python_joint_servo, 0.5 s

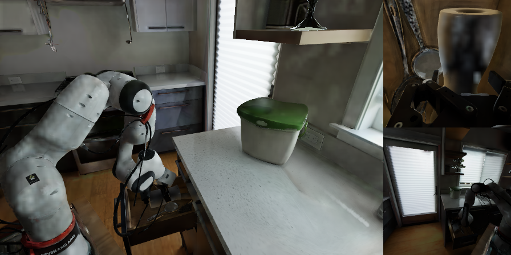R joints 3 46 8 -141 4 208 28, 476 110 -247, 32 12 -94, 37 90 24, 88. Camera 24 -575 550, 61 66 -45, 73 -68 -1
arm.servo_j([0.061, 0.808, 0.140, -2.467, 0.069, 3.635, 0.491])
arm.gripper.move(0.088)

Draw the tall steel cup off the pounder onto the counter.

arm.servo_j([0.071, 0.873, 0.130, -2.413, 0.063, 3.648, 0.481])
